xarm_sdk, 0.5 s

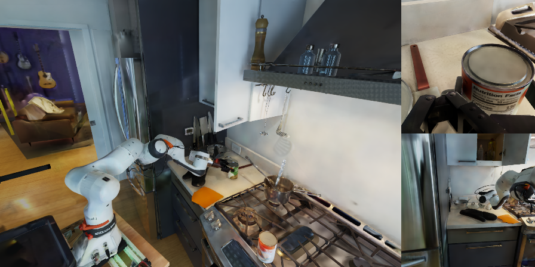R 892 -150 82, 63 -69 -35, -73 -68 1, 75. Camera -207 -775 867, 70 60 -38, 65 -76 0
arm.set_servo_cartesian([892.2, -150.3, 82.0, 178.9, -69.7, -46.2])
arm.set_gripper_position(722)

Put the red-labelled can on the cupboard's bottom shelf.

arm.set_servo_cartesian([886.6, -150.6, 153.2, 178.3, -69.8, -45.8])
arm.set_gripper_position(335)
